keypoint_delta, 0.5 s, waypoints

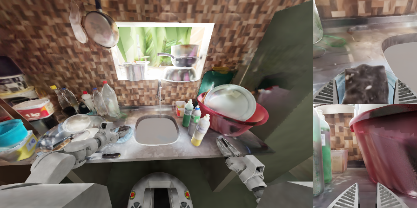R 424 502 380, -4 0 100, 100 0 4, 29. L -269 512 483, 14 52 84, 99 0 -17, 97. Base. Camera 679, 0 50 87, 100 0 0

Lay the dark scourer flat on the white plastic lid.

R500500500494500499503500500 L495483495504499501495499501 B500500500
